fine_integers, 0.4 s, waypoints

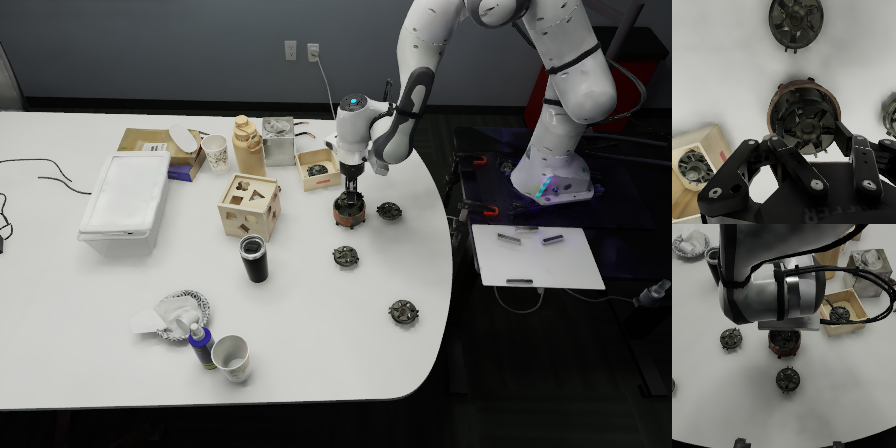R 529 7 101, 0 0 -100, 0 100 0, 59. Camera 533 977 1140, 3 -64 -77, -100 -4 0
52883,656,10075,43,-31373,31,5868

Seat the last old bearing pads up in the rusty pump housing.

53186,617,8063,11,-31390,7,1828
